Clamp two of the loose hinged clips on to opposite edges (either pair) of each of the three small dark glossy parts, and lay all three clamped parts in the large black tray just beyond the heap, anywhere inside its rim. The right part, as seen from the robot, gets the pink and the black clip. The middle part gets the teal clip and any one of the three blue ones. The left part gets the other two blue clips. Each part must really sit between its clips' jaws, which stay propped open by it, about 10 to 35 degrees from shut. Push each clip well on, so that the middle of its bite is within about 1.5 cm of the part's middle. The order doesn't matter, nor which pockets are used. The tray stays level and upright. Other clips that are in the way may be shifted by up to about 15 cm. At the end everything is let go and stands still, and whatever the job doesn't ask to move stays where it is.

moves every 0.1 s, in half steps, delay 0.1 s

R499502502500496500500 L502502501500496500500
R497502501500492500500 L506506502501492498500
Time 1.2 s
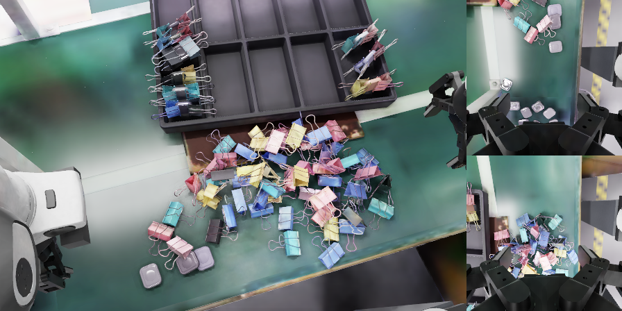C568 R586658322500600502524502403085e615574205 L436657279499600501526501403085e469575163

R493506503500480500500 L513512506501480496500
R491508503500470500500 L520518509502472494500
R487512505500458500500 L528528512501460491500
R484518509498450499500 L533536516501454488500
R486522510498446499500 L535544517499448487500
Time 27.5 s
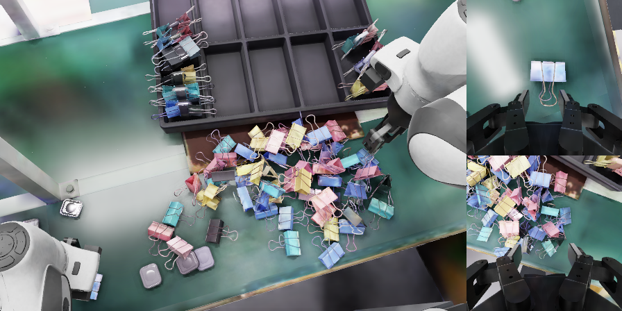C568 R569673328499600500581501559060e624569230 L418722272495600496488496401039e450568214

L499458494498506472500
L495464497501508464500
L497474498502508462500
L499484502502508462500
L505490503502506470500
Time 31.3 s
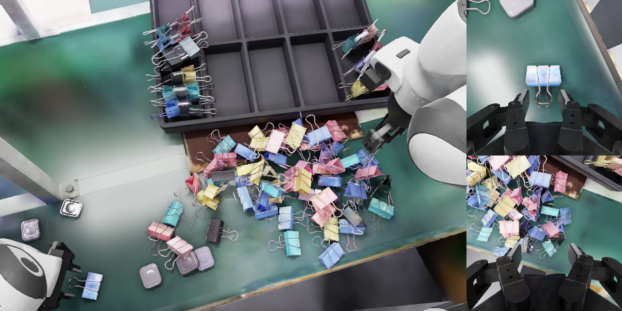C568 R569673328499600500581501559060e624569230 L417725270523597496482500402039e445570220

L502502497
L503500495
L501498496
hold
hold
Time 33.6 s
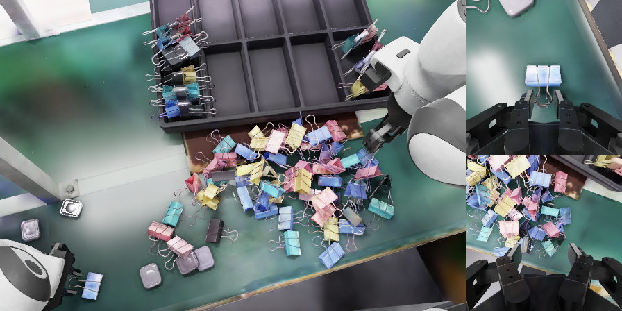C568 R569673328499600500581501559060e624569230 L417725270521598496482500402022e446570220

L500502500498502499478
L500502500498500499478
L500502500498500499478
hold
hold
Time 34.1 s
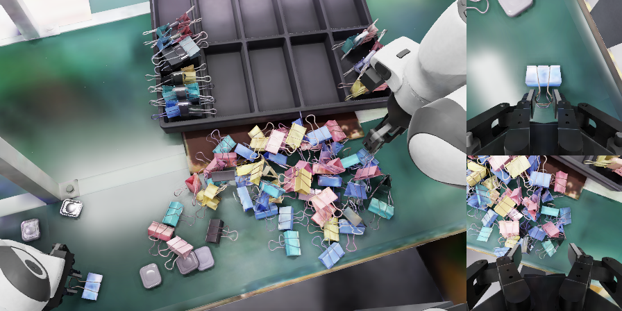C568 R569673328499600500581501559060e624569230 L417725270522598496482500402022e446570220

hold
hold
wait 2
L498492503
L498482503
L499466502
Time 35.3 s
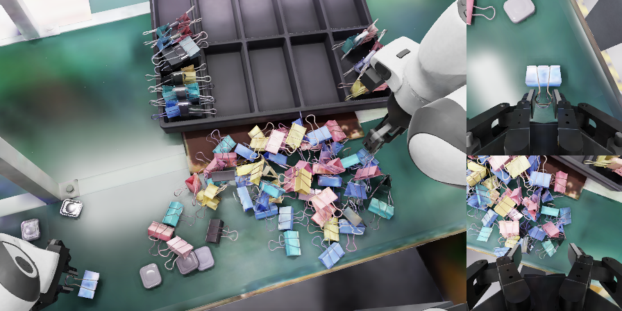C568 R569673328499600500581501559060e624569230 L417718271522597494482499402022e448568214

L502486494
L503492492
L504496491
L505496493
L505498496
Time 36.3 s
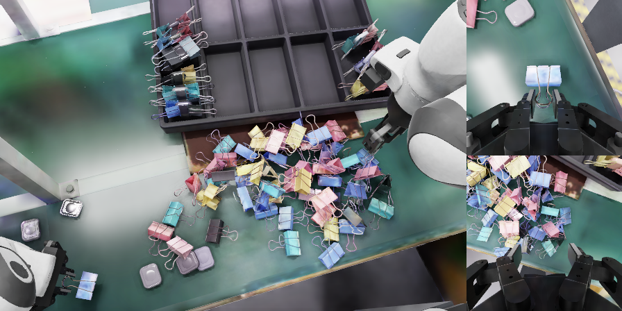C568 R569673328499600500581501559060e624569230 L417716269522597495482499402022e450567210

hold
hold
hold
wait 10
R489502495500496500500 L497502501501500496490
R479506488500494500500 L496502502498500492490
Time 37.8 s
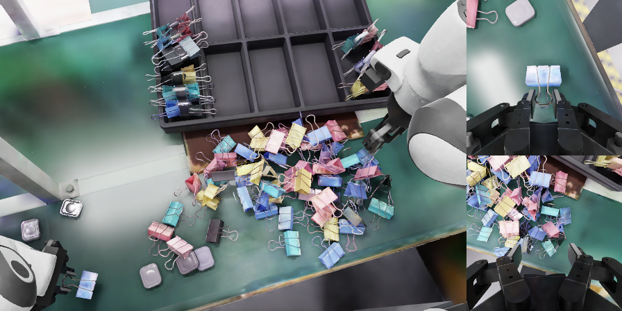C568 R569673328499600500581501559060e624569230 L417716270522597496482500402022e450567211

R453514477499484502500 L493502503498500482490
R432522465499478502500 L491500506498500472490
R438522467499480502500 L493498507497500473490
R434526462499478502500 L489498509497500469490
R431528459498476503500 L488498511497500466490
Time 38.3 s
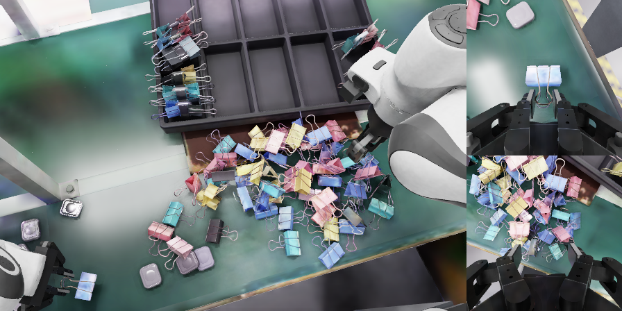C568 R559676324500600500575500566060e622568232 L416717269531595494483500401022e447568214

R423530456498472503500 L488498511497500462490
R442522465498478503500 L486498510497502469490
R439524465498476503500 L486498510497502469490
R435524464498476503500 L489496512498500464490
R425526460498472503500 L489494512498500460490
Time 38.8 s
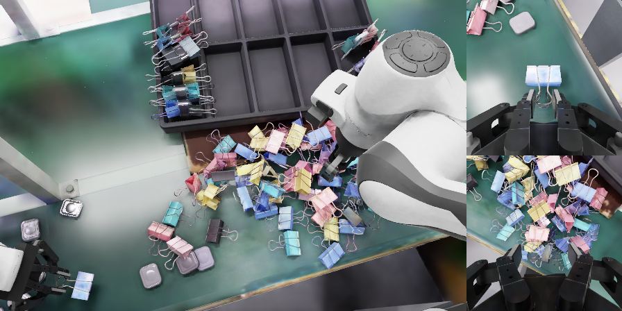C568 R547680317498600499565501576060e619567236 L414717270546588491483499401022e441571221

R442522467499478502500 L489494512500500468490
R438524467499476502500 L486496513498500467490
R433524466499476502500 L488494514498500464490
R421524463498472503500 L488492514498500460490
R439518472499478502500 L488492514501500467490
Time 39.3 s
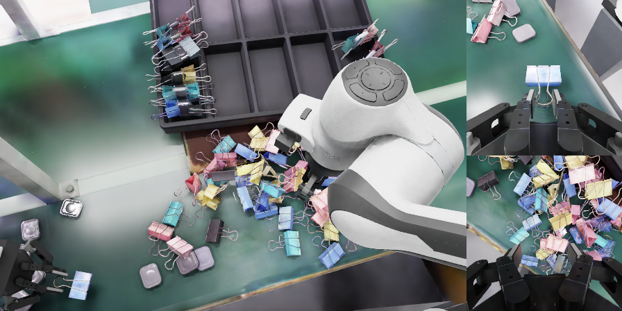C568 R535684310497600499553502585060e614566240 L413718270560579488483498401022e434575227

R434518472499478502500 L488494514502500470490
R429520473499476502500 L490492515502500470490
R419522466499472502500 L491488516503498468490
R435518474497478501500 L493488514504498473490
R433520473497476501500 L493488514503498478490
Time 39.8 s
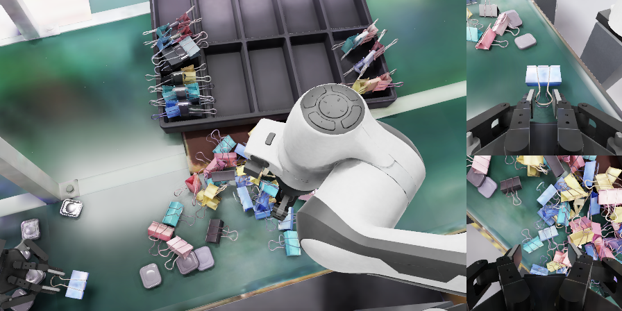C568 R522688304497600499541502591060e607566243 L411718270570570487484498401022e428580232

R428522474499476502500 L494488513504500481490
R418524470499472502500 L495484514504500481490
R435518474499478502500 L498484513504498483490
R432520472499478502500 L498484513506498485490
R426522473499476502500 L499484512506498487490
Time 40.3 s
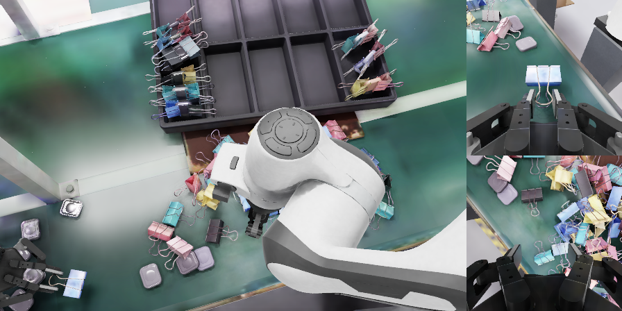C568 R510692298496600498528503596060e598567246 L410719270574566486484498401022e425583235

R417524469499472502500 L500482510508498488490
R434518476499478502500 L499486509506500492490
R431522474499478502500 L501490506503500495490
R426522473499476502500 L504496505
R415524468499472502500 L505500503
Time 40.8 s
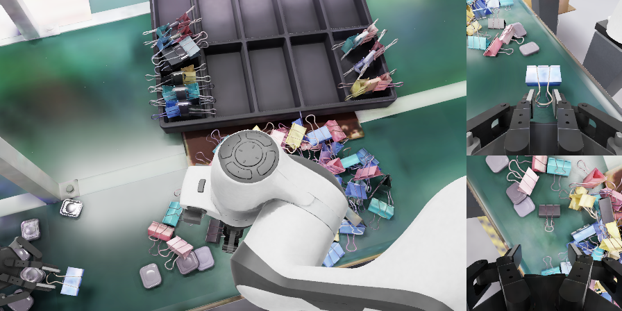C568 R499695292495600498514503599060e589568248 L409717271577563489484501401022e423584235

R432518475499478502500 L503502502
R428522474499478502500 L503502499
R423522474499476502500
R414524470501472503500
R431520477501478503500
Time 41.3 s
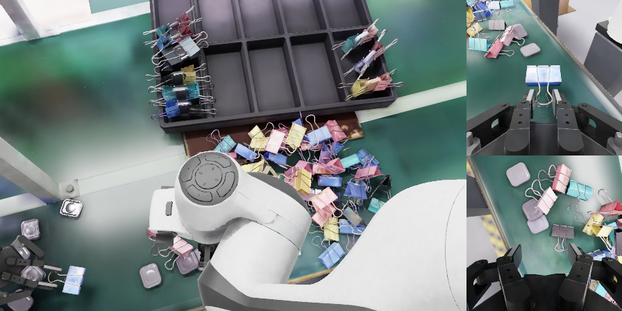C568 R486699286495600497500503600060e579571250 L410717272577563488484501401022e423584235

R428522474499476502500
R424524472499474502500 L498502499
R414524470501472503500 L500504500
R431520477501478503500 L500504500
R431530477501476503500 L500510500
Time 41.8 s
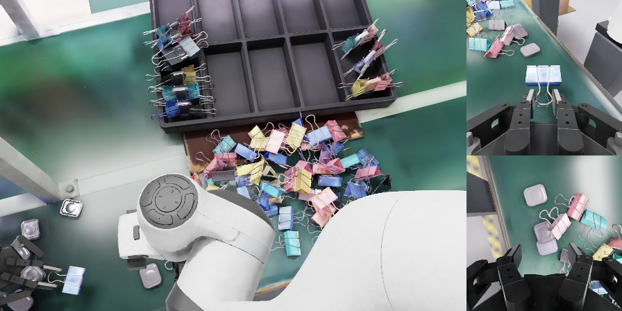C568 R473703279494600497485503599060e570575252 L410717272577563488484501401022e423584235

R430540478502474501500 L500514500
R430544481502472501500 L500518500
R430558481503470502500 L499524502
R434570483503468502500 L496532502
R450568492503472502500 L495536504
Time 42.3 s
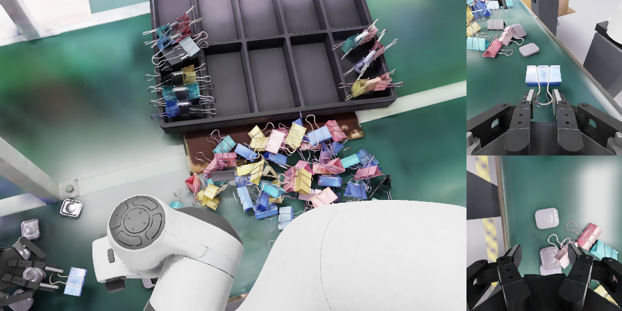C568 R463711274493600495470503595060e561581253 L411719271578562488484501401022e422585236

R462560498503476502500 L495536504
R475536507504484501500 L494530505
R483516510504490501500 L494524505
R488500511504492501500 L495528507
R490492510504494501500 L497536505
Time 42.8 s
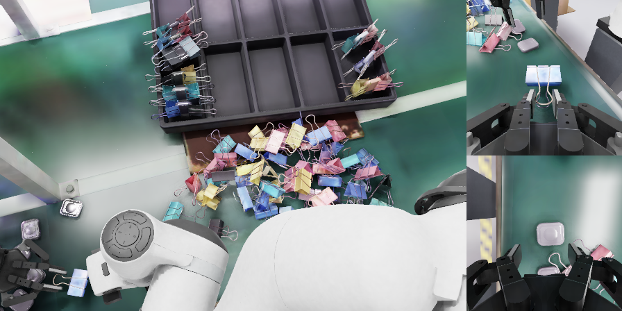C568 R459720272493600495463502593060e554586255 L411723271578561488484501401022e421587237

R492492509504494501500 L502544504
R494494508503494499500 L506550502
R497496508 L509554501
R498498506 L513564502
R502500504 L516570501
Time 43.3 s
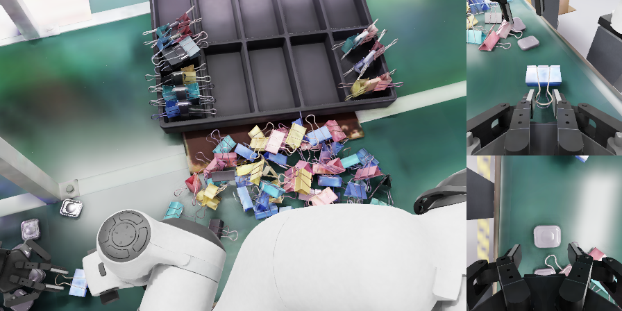C568 R458719273492600496461501592060e554586255 L411724271578561488484501401022e419588238

R503502502 L516574501
R503502502 L512576501501500506490
L507576500502500508490
L502574501503500509490
L497572501502500511490
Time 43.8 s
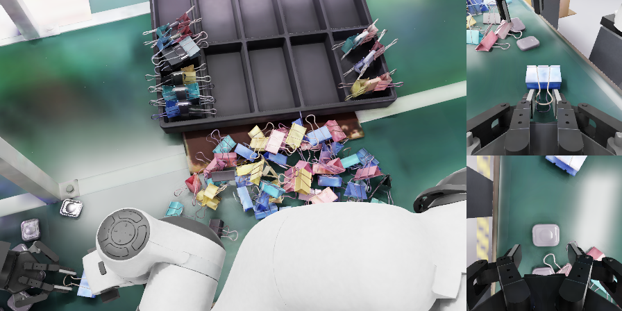C568 R458719274493600496460501592060e554587255 L415728271580559488484501401022e418590240

L494570501502500511490
L492568502502500511490
L490564500502500511490
L490570500501500513490
L490576500501500513490
L490576500501500513490
L490574500501500513490
L490574500501502513490
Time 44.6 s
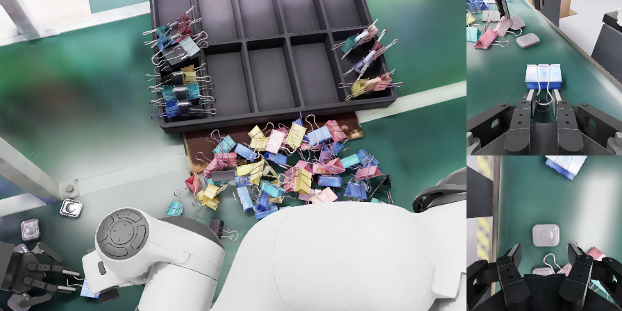C568 R458719274493600496460501592060e554587256 L415730271581558489485502401022e417592241

L492572502501502513490
L492572502501502513490
L492572502501502513490
L492572502501502513490
L492572502501502513490
R501506498 L492572502501502513490
R501514498 L492572502501502513490
R500528500 L492570502501502513490
R499540502 L492570502501502513490
R496548502 L492570502501502513490
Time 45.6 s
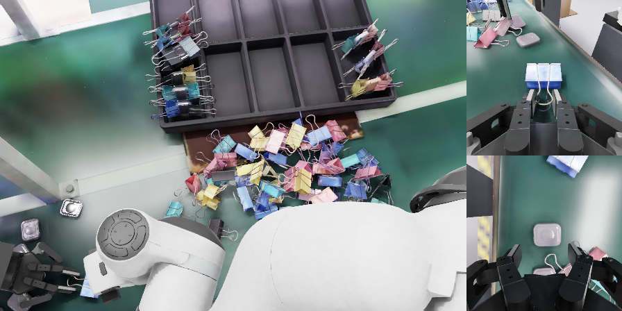C568 R459721273495600495460502592060e553588256 L415730271581558489485502401022e417592241

R493548503 L492570502501502513490
R491544503 L492570502501502513490
R491534503 L492570502501502513490
R488526504501500506500 L492570502501502513490
R488520504503502507500 L492570502503502514490
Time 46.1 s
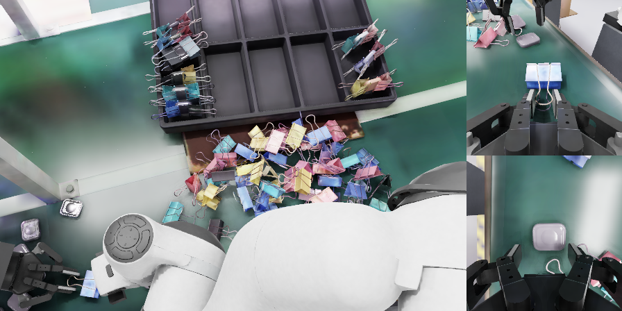C568 R460729273495600495460503592060e549591257 L415731271581558489485502401022e417592241

R488518504503500507500 L492570502503502514490
R489518502 L492570502503502514490
R491516503 L492570502501502513490
R491516503 L492570502501502513490
R491512503 L492570502501502513490
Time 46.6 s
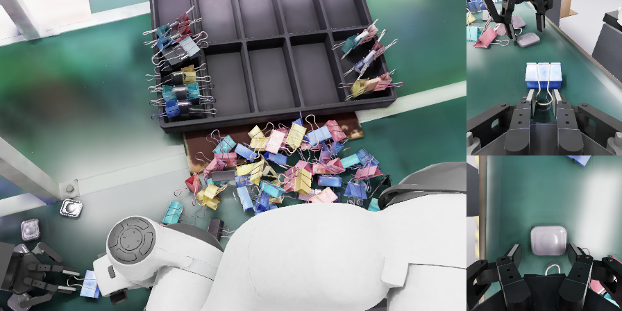C568 R459732273494600495460502592060e548593258 L415731271581558489485502401022e417592241

R491508503 L492570502501502513490
R491504503 L492570502501502513490
R491502503 L492570502501502513490
R493500503 L492570502501502513490
L492570502501502513490
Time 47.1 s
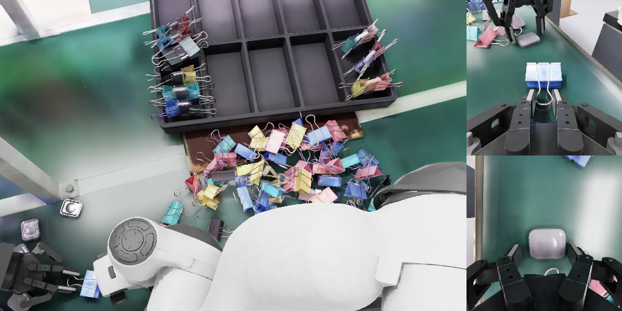C568 R458733274493600496460501592060e547594258 L415731271581558489485502401022e417592241

L492570502501502513490
L492568502501502513490
L492568502503502514490
L492568502503502514490
R503500499501502498460 L492568502501502513490
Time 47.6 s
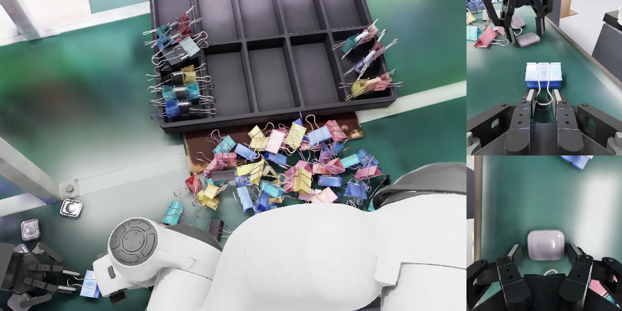C568 R458733274492600496460501592060e547594258 L415731271581558489485502401022e417592241

R503500499501502498460 L492568502501502513490
R501500498500502500460 L492568502501502513490
R501500498498502499460 L492568502501502513490
R501500498498502499460 L492568502501502513490
R501500498498502499460 L492568502501502513490
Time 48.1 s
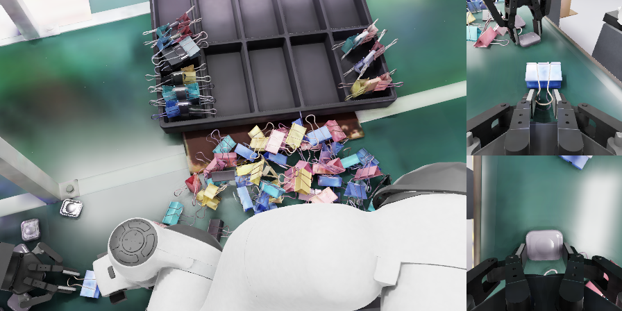C568 R458733274492600496461500592045e547594258 L415731271581558489485502401022e417592241

R501500498498500499460 L492568502501502513490
L492568502501502513490
L492568502503502514490
L492568502503502514490
L492568502501502513490
L492568502501502513490
L492568502501502513490
R501490498 L492568502501502513490
R501482498 L492568502501502513490
R497458498501506498490 L492568502501502513490
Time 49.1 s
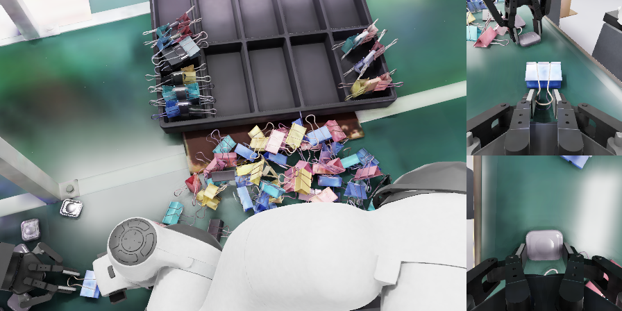C568 R458733274493600496461501592045e548593258 L415731271581558489485502401022e417592241

R494436498499510497490 L492568502501502513490
R485410494502520494490 L492568502501502513490
R476392488501528491490 L492568502503502514490
R460400480502538490490 L492568502503502514490
R447414475504544488490 L492568502501502513490
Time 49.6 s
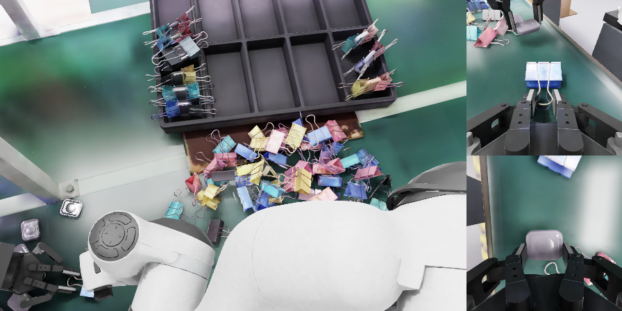C568 R455721273497600495472504596045e549591256 L415731271581558489485502401022e417592241

R436458473505548486490 L492568502501502513490
R429494473506548485490 L492566502501502513490
R435534482506544485490 L492566502501502513490
R442558489506536487490 L492566502501502513490
R452566499507530490490 L492566502501502513490
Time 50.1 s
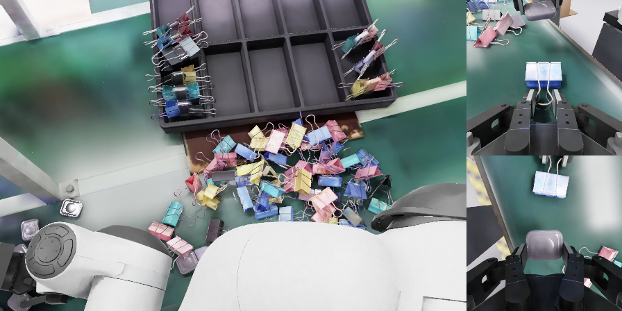C568 R445716267505600496500504600045e545595253 L415731271581558489485502401022e417592241

R465548505506520495490 L492566502501502513490
R474536506505514496490 L492566502501502513490
R479522505507512497490 L492566502501502513490
R481516504506510499490 L492566502501502513490
R483514503506508499490 L492566502501502513490
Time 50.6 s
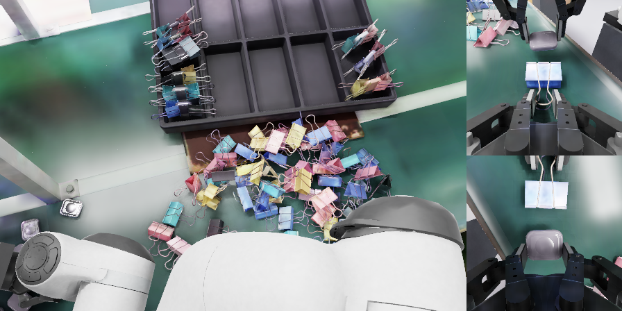C568 R442725267508600496510503599045e539603252 L415731271581558489485502401022e417592241

R484516501506508499490 L492566502501502513490
R487512501506506499490 L492566502501502513490
R489514502506504499490 L492566502501502513490
R489514502 L492566502501502513490
R491510503 L492566502501502513490
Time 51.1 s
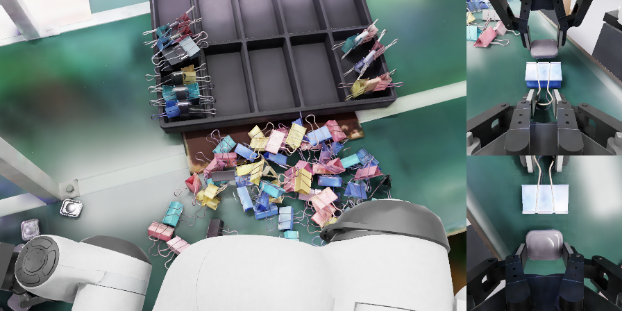C568 R441728266509599496513503599045e537605252 L415731271581558489485502401022e417592241

R491506503 L492566502501502513490
R491500503 L492566502501502513490
R489498505 L492566502501502513490
R491496503 L492566502501502513490
R493496503 L492566502501502513490
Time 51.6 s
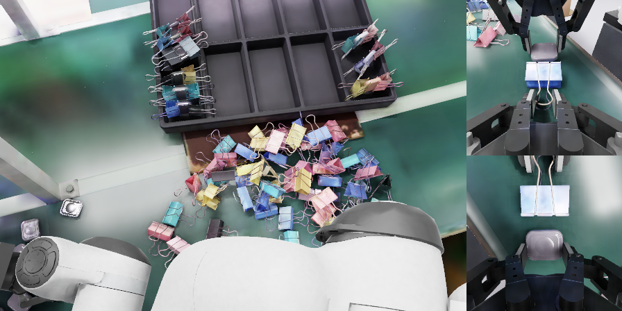C568 R440729266509600497513502599045e536607252 L415731271581558489485502401022e417592241

R496498502 L492566502501502513490
L492566502501502513490
L492566502501502513490
R501502503 L492566502501502513490
L492566502501502513490
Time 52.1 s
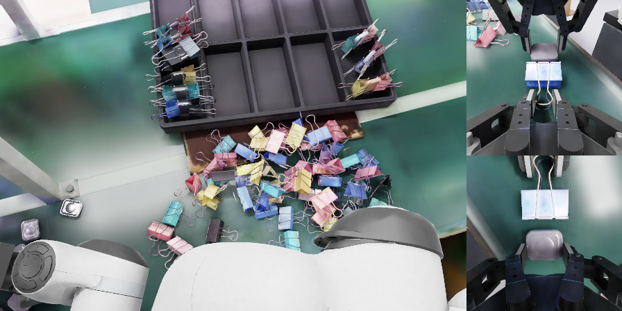C568 R440729267509600498514501599045e536607251 L415731271581558489485502401022e417592241

L492566502501502513490
L492566502501502513490
L492566502501502513490
R497500501 L492566502501502513490
R494502501 L492566502501502513490
R486504503500502500490 L492566502501502513490
R478506504 L492566502501502513490
R469508506 L492566502501502513490
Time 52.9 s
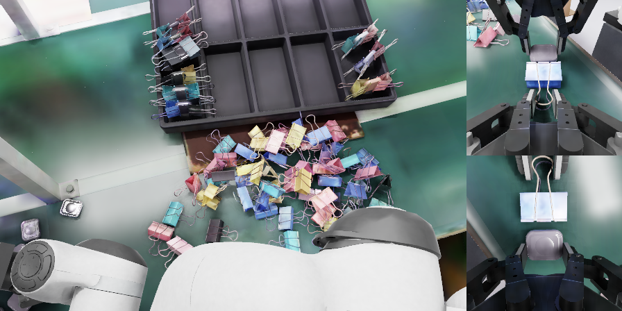C568 R438729267509600498514501599045e535608251 L415731271581558489485502401022e417592241

R464508507 L492566502501502513490
R464508507 L492566502501502513490
R464508507 L492566502501502513490
R469508506 L492566502501502513490
R475506505 L492566502501502513490
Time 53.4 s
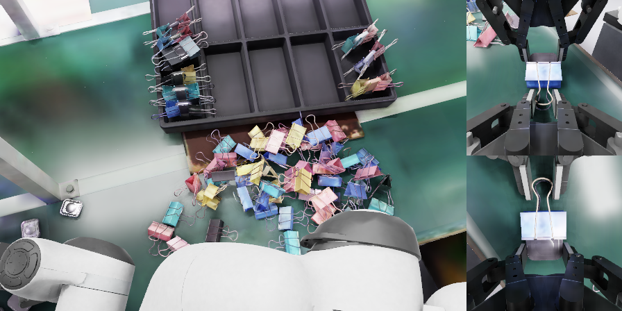C568 R433730268509600498514501599045e533613252 L415731271581558489485502401022e417592241

R483504503 L492566502501502513490
R489502502 L492566502501502513490
R492502502 L492558502502502511490
R491502503 L492548502500502510490
R489498502 L492536502502500508490
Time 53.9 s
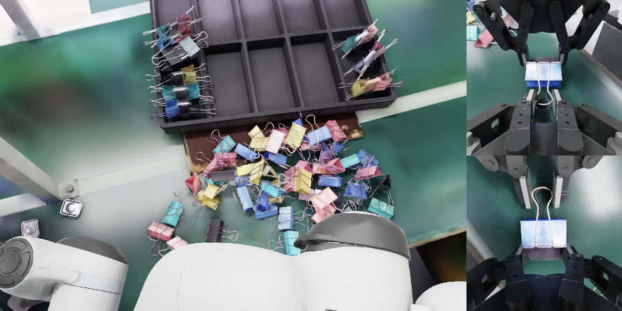C568 R432731268510600498514501599045e532615252 L415731271581558489485502401022e417592241

R486492503 L490526500501500506490
R483482503 L486514503
R478472504 L483502503
R481468504 L484492501499502504490
R483466503 L490482500501502503490
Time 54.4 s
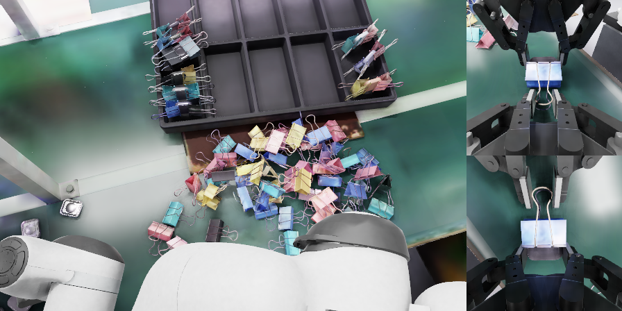C568 R431728268510599498514500599045e532616252 L414729271581557490486503401022e416592240

R487474501 L493484500
R493482500 L498482496
R502490497 L501486496
R509494494 L503490495
R511498495499502502523 L505492493
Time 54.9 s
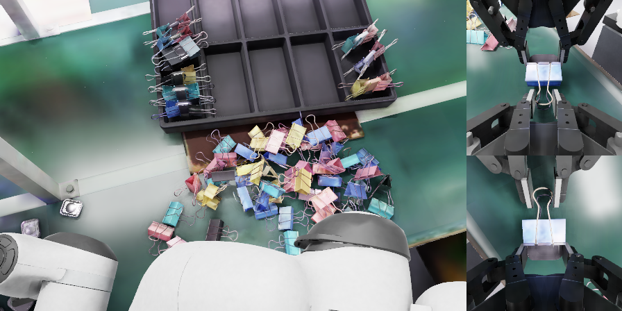C568 R429725269509600499514500599045e532615252 L412727272581558491486504401022e417591239

R511500495497502501523 L506494495
R512500494497502501523 L506494495
R511500495497502501517 L507498493
R511500495497502501508 L506498492
R511500495 L503498492
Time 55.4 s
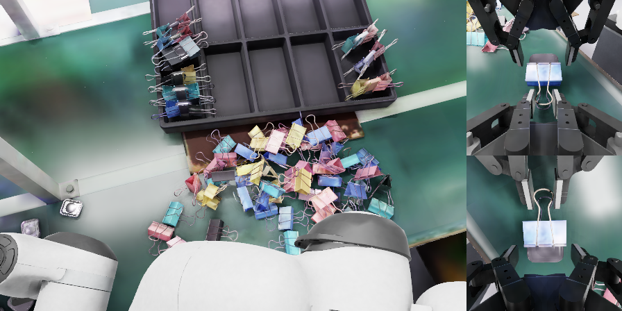C568 R429725269510600499515500599068e532615252 L413727272581558490485504401022e417591239

R511498495 L500498493
R508496496 L499498497
R505494496
R504492498
R503492499
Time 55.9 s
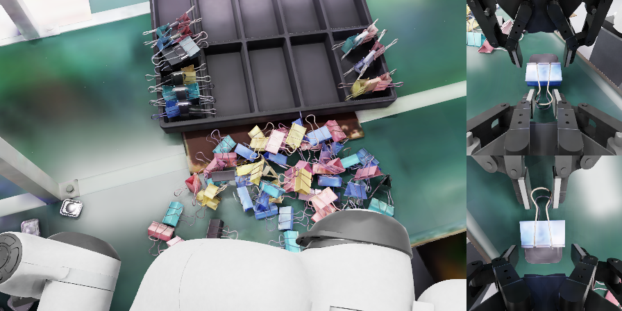C568 R430726268509600498516501599068e532614252 L413726271581558489484502401022e417590239

R501496498
L497502498
L497504498
R500494500
R502482501
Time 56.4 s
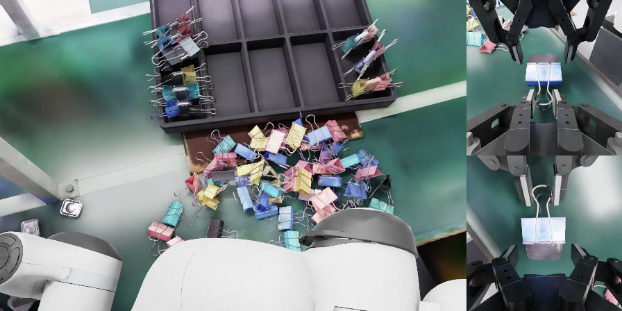C568 R431725268509600498516501599068e533612252 L413726271580558489485502401022e418590239

R508454503
R514428505
R533414508501498496500
R552408512500498493500
R555426512500498490500
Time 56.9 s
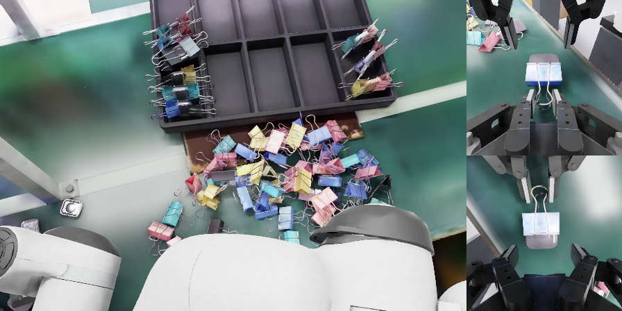C568 R432714269508600498516501599068e537607252 L413726271580558489485502401022e418590239

R572444518500496490500
R585462525500494490500
R587476526500494490500
R594484529500492490500
R599490529498490492500
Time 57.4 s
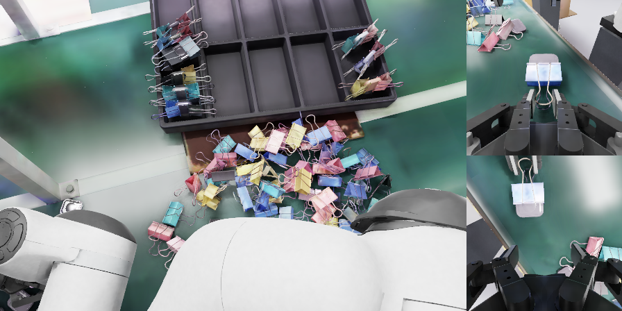C568 R444707273513599497518501598068e544596253 L413726271580559489485502401022e418590239

R600492531500490493500
R575494522499490497500
R573494524499492497470
R578494525499492497470
R586494530501490496473
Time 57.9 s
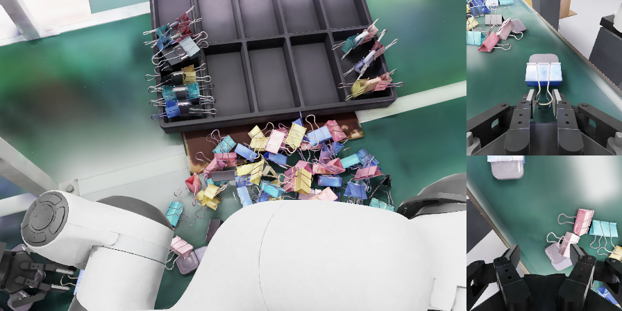C568 R459706277517599497517501599055e552588254 L413726271580559489485502401022e418590239

R565494526499490497483
R568492528499492497492
R573492528499492497500
R584492534499492497500
R564492527501492498500
